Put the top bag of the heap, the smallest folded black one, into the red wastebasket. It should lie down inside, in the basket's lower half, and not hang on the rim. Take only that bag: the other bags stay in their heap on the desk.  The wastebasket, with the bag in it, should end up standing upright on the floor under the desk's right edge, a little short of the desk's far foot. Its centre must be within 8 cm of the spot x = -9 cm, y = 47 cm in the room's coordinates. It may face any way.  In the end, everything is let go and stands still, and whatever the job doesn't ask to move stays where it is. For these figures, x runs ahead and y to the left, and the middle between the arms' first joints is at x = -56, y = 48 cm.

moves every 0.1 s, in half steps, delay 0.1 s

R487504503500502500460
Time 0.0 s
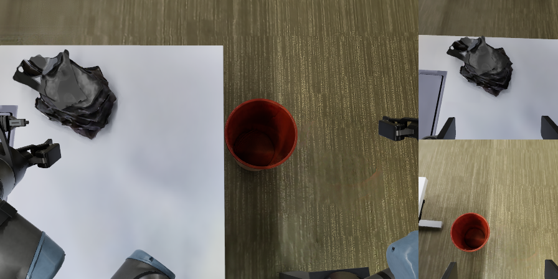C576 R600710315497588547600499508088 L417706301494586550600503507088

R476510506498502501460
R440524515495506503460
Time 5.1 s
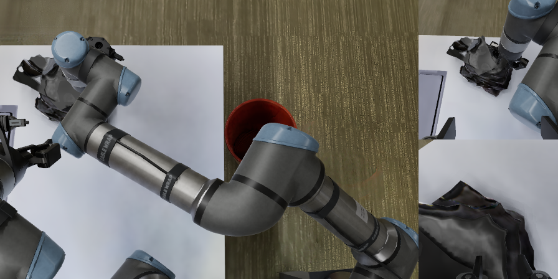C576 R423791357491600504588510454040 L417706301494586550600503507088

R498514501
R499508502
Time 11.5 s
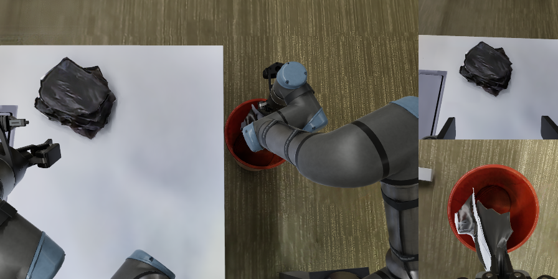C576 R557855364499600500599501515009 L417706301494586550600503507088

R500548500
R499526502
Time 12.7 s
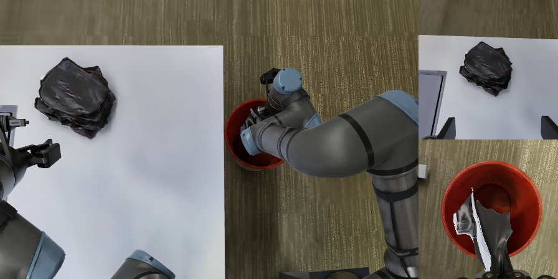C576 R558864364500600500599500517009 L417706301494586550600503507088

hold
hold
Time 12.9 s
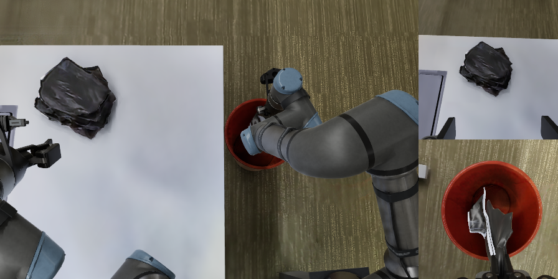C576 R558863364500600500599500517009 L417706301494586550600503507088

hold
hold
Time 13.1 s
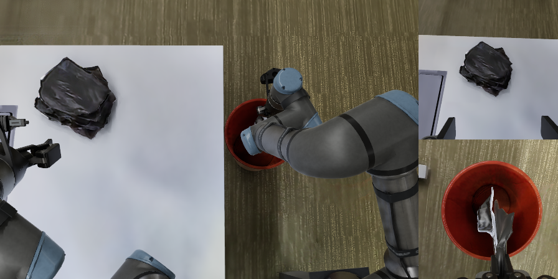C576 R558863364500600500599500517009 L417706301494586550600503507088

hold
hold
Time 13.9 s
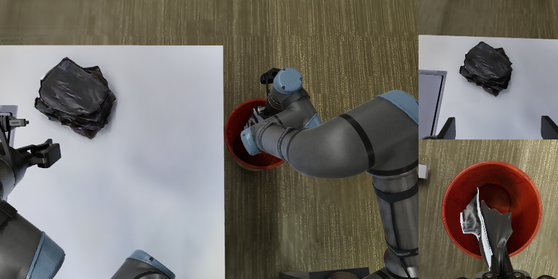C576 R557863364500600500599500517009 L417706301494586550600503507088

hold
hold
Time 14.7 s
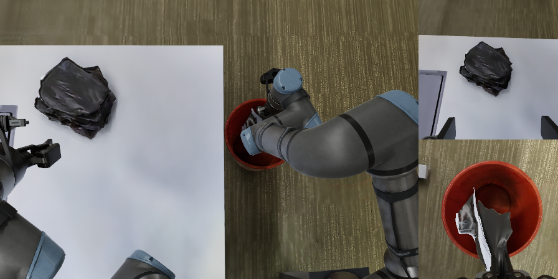C576 R557863364500600500599500517009 L417706301494586550600503507088

hold
hold
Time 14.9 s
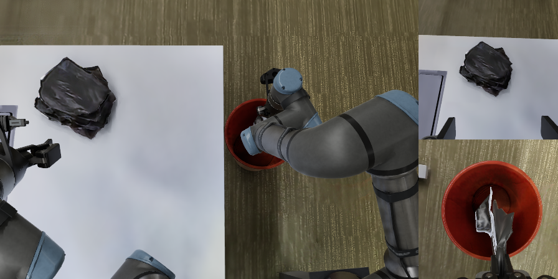C576 R557863364500600500599500517009 L417706301494586550600503507088

hold
hold
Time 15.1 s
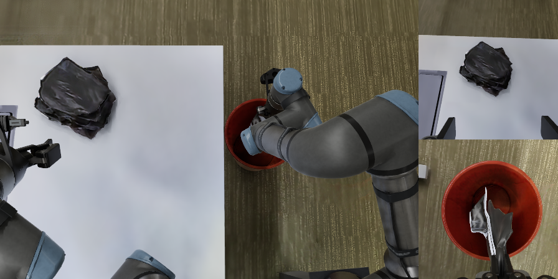C576 R557863364500600500599500517009 L417706301494586550600503507088

hold
hold
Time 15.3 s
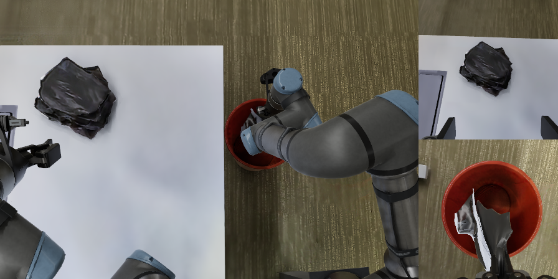C576 R557863364500600500599500517009 L417706301494586550600503507088

hold
hold
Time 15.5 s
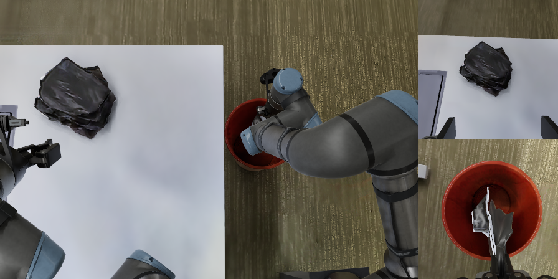C576 R557863364500600500599500517009 L417706301494586550600503507088

hold
hold
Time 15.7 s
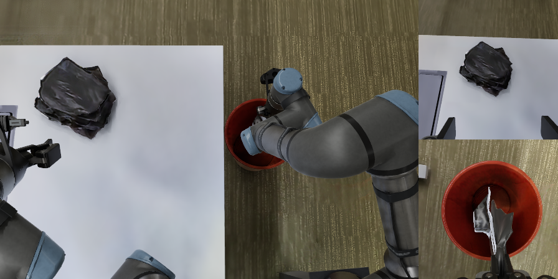C576 R557863364500600500599500517009 L417706301494586550600503507088

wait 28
R498512499
R496524501
R490562499
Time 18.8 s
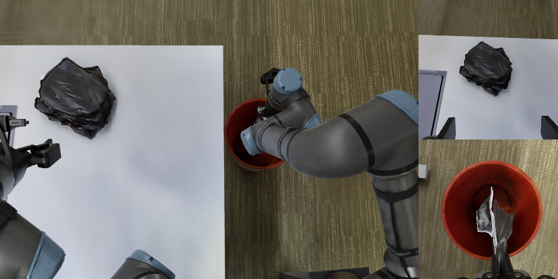C576 R557863364500600500599500517009 L417706301494586550600503507088

R485598500
R478640498
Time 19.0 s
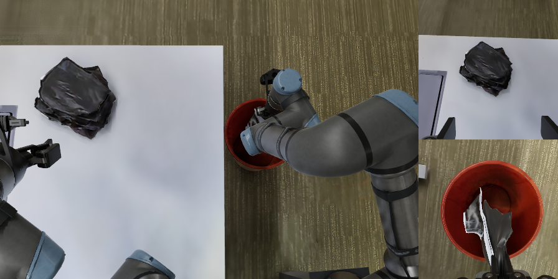C576 R557866364500600500599500517009 L417706301494586550600503507088

R472674496
R468696495
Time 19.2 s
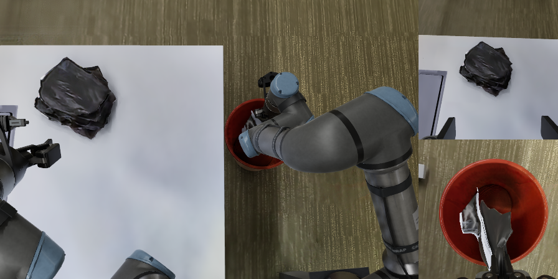C576 R556873364500600500599500517009 L417706301494586550600503507088

R466710495
R466718495
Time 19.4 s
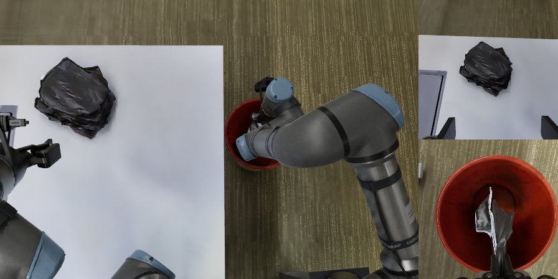C576 R554885364500600500599500517009 L417706301494586550600503507088

R464720494
R465722492
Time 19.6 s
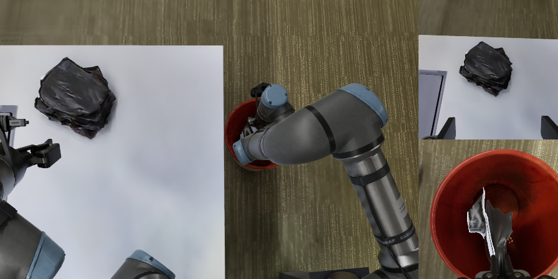C576 R552897364500600500599500517009 L417706301494586550600503507088

R465724492
R469720493
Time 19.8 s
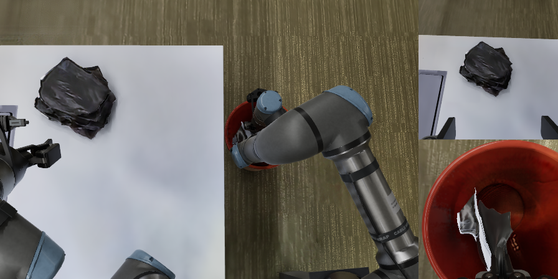C576 R550911364500600500599500517009 L417706301494586550600503507088

R471718492
R477712494
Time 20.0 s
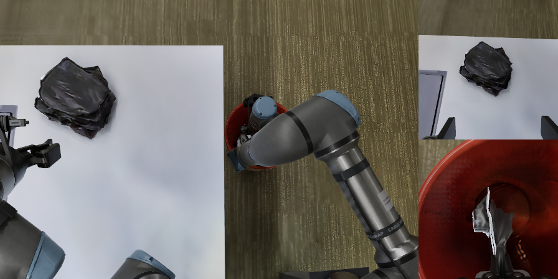C576 R548924364500600500599500517009 L417706301494586550600503507088

R483706493
R495694495
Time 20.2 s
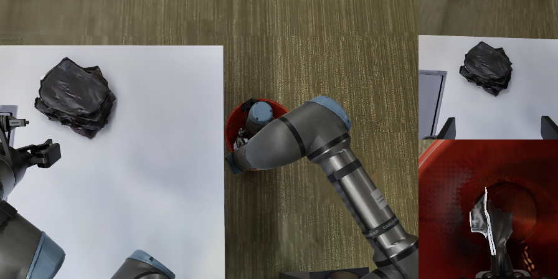C576 R546936364500600500599500517009 L417706301494586550600503507088

R507684496
R532652498
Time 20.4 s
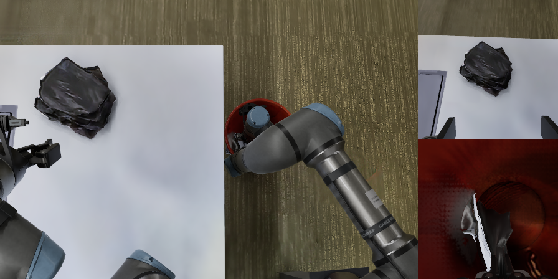C576 R546948364500600500599500517009 L417706301494586550600503507088

R556626501
R576596504
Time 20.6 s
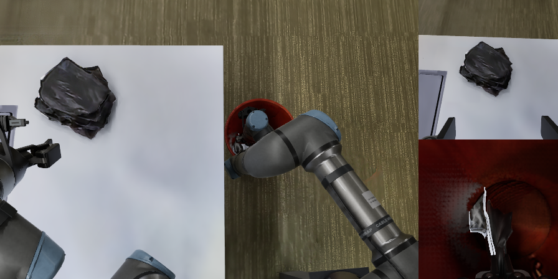C576 R547958364500600500599500517009 L417706301494586550600503507088

R590576506
R589568508
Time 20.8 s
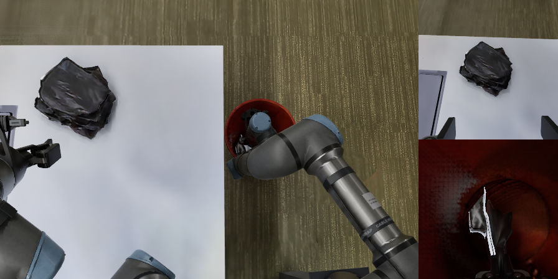C576 R551964364500600500599500517009 L417706301494586550600503507088

R585568507
R567564504
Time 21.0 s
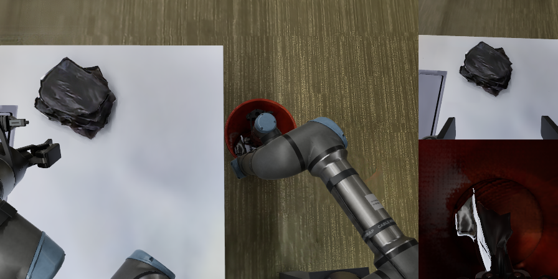C576 R556968365500600500599500517009 L417706301494586550600503507088

R554562500
R535546499
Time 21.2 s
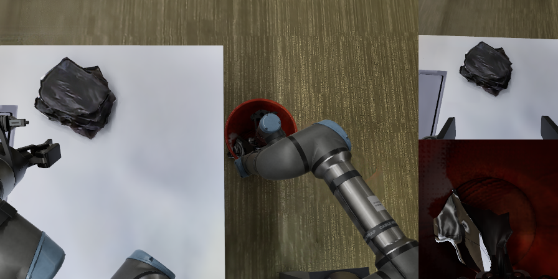C576 R561972365500600500599500517009 L417706301494586550600503507088

R521530498
R512518495
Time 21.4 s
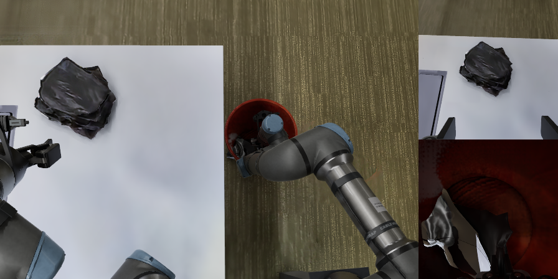C576 R563975366500600500599500517009 L417706301494586550600503507088

R507510496
R504508495
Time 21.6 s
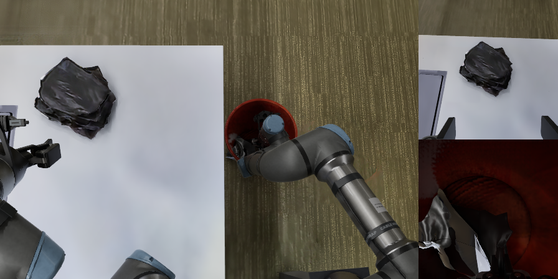C576 R564976366500600500599500517009 L417706301494586550600503507088

R503506497
R503504497
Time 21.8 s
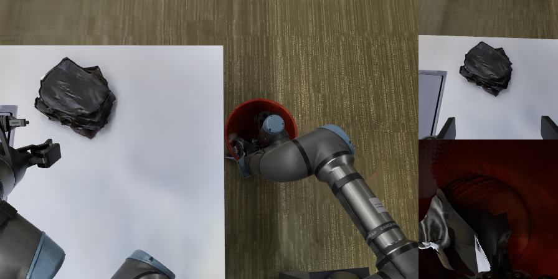C576 R564976366500600500599500517009 L417706301494586550600503507088

hold
hold
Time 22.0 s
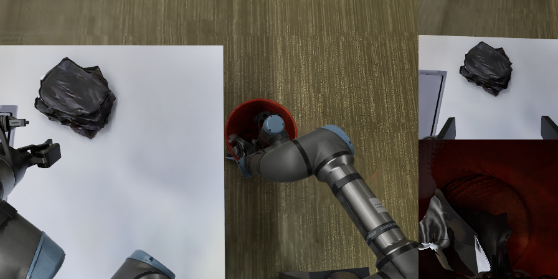C576 R564976365500600500599500517009 L417706301494586550600503507088

hold
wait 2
R500500500500500500540
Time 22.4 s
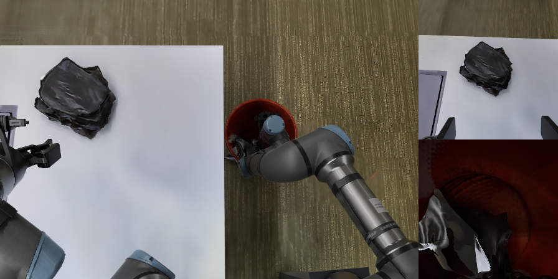C576 R564976365500600500599500517009 L417706301494586550600503507088

R500498500500500500540
R500498500500500500540
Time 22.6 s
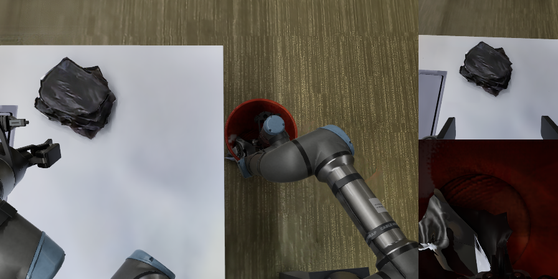C576 R564976365500600500599500517009 L417706301494586550600503507088

R499500502500500500540
R498486501500500500529
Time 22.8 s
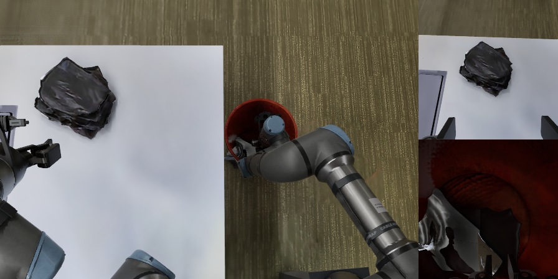C576 R564977365500600499599500517027 L417706301494586550600503507088

R497474503502500501515
R497440503
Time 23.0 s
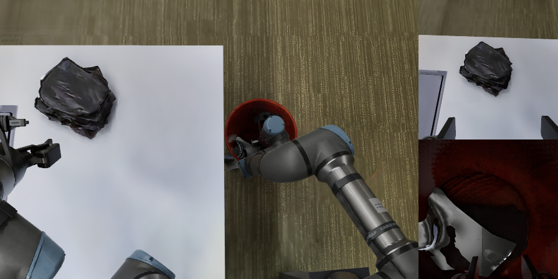C576 R564976365500600499599500517048 L417706301494586550600503507088

R496408505
R497368503
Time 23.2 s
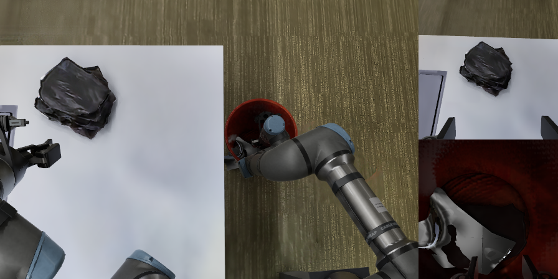C576 R564974365500600500599500517049 L417706301494586550600503507088

R497336503
R497312503
